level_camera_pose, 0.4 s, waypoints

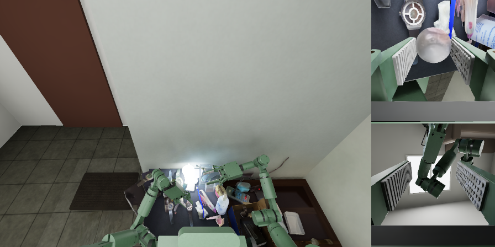R 145 974 501, -96 11 -26, 26 0 -96, 57. L 35 1171 422, 53 83 -17, 84 -50 20, 43. Camera 1280, 1 71 71, 100 -2 0
R536744375404511474526500404057 L509793355553583483584450520043

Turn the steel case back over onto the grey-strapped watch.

R536744375404511473527499404058 L513808350515598489598486512041
